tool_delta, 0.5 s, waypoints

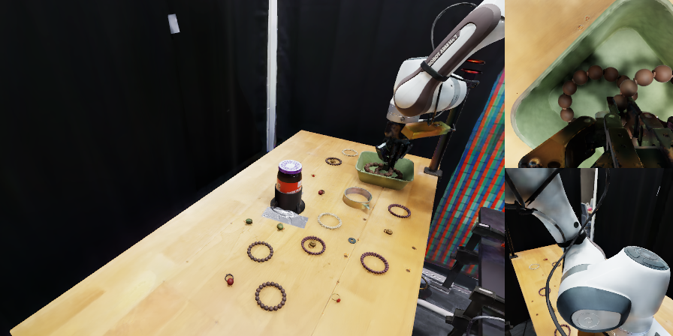R 464 439 771, 0 100 -1, -96 0 -29, 15. Camera 484, 0 50 87, 100 1 0

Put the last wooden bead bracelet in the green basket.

R492501507500500500486
